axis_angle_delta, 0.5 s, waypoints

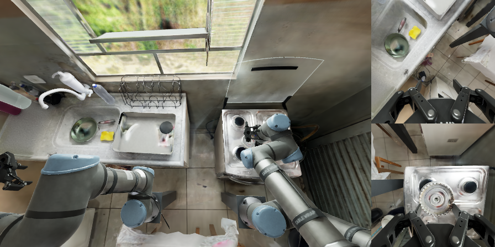R 381 -326 195, 0 0 -100, 100 -1 0, 84. L 149 829 383, -1 0 -100, -77 -64 0, 88. Camera 145 -1 1083, 37 9 -93, 3 -100 -8

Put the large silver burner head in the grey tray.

right position: 8.0 21.3 2.0; rotation: -0.03 0.09 -1.00 0.4; gripper: 4.5
left position: 0.0 0.0 0.0
